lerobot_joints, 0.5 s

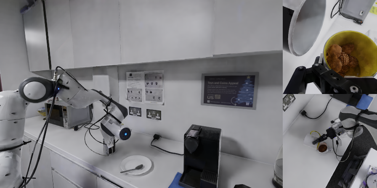R joints -15 10 -5 -126 90 105 -64, 613 23 163, 49 84 -23, -18 36 92, 84. Camera -105 -771 554, 80 58 -13, 58 -81 -2
{"j1.pos": -15.5, "j2.pos": 10.1, "j3.pos": -4.6, "j4.pos": -125.9, "j5.pos": 89.6, "j6.pos": 105.4, "j7.pos": -64.3, "grip.pos": 95}

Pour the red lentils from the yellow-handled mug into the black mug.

{"j1.pos": -17.3, "j2.pos": 10.6, "j3.pos": -4.7, "j4.pos": -128.1, "j5.pos": 93.7, "j6.pos": 98.9, "j7.pos": -73.9, "grip.pos": 50}
